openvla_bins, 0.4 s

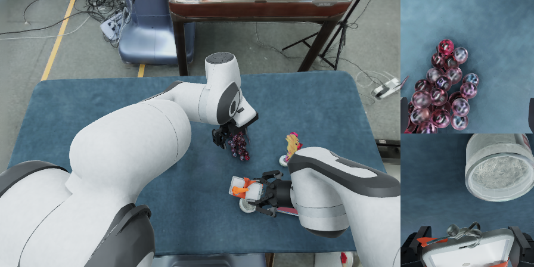R 172 187 741, -60 15 78, -30 87 -39, 55. L 118 21 805, 22 62 75, -80 55 -23, 85. Camera 851, -1 -40 -91

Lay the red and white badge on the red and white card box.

171 138 128 128 125 119 113 136 123 141 137 148 182 255
